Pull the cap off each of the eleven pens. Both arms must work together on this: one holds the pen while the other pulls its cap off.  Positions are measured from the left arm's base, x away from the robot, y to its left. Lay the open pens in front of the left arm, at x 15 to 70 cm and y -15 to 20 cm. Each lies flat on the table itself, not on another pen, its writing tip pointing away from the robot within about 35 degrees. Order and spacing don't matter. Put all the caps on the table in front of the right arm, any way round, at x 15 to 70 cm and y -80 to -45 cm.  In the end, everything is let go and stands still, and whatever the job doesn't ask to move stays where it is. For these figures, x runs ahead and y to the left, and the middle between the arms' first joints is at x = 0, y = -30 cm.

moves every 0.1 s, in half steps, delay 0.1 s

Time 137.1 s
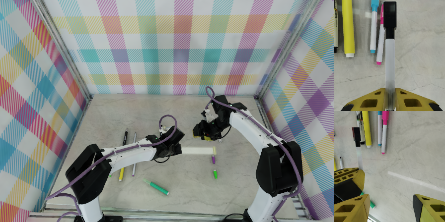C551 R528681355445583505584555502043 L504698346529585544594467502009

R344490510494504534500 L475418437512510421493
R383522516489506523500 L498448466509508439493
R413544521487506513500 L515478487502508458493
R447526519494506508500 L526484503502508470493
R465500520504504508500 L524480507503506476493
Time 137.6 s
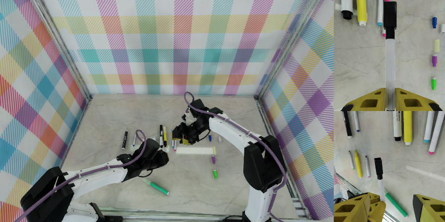C551 R506686353436577498577564494043 L495695335552574543581442501009

R473482517511502509500 L520480507503506482493
R475478515513500509500 L516480507503504484493
R477480513510498507500 L514482507505504486493
R479482511510498507500 L512480507505504486493
R478482509510496507500 L512480507505504486493
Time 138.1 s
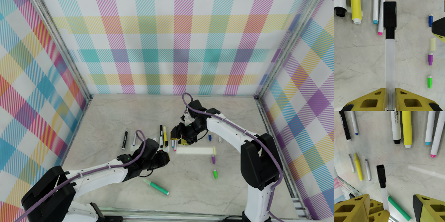C551 R505687355435576498576564491043 L496695335555572542580440501009

R480486507510496507500 L512480507505504486493
R480486507510496507500 L512480507505502486493
R480486507508498508500 L512482507505502486493
R480486507508498508500 L510482507505502486493
R480486507508498508500 L510482507505504488493
R480486507510496505500 L510482505503504488493
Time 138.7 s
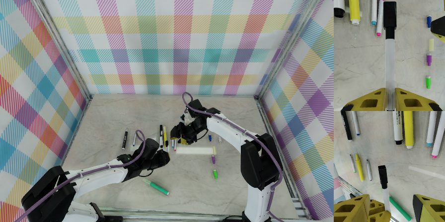C551 R504687355435576498576565491043 L496695335555572542579439501009

R480486507510496505500 L510484505503504488493
R482488505508496506500 L510482505503504488493
R484488507508498506500 L510482505503504488493
R486488507508498506500 L510482505505504488493
R486488507508498506500 L510482505505504488493
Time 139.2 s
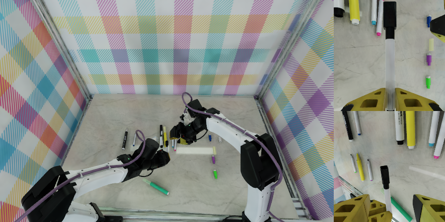C551 R504687355435576499576565492043 L496695335555572542579439501009

R486488505508498506500 L510482505505504488493
R486488505508498506500 L510484505503504488493
R486490505506498504500 L510482505505504488493
R488490503506498504500 L508484506505502490493
R488490503506498504500 L508484506505502490493
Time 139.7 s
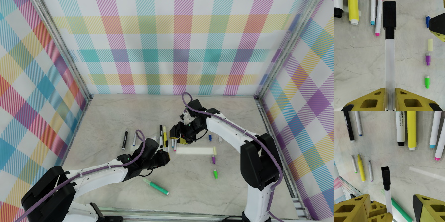C551 R503686355434575499575565492043 L497695335556571542578438501009

R488490503506498504500 L508486506503502490493
R488490503506498504500 L508484506503502490493
R474512501504496502500 L504492502502502496493
R464534500500496500500 L500502500500500500493
R452550501
R450564503498496498500
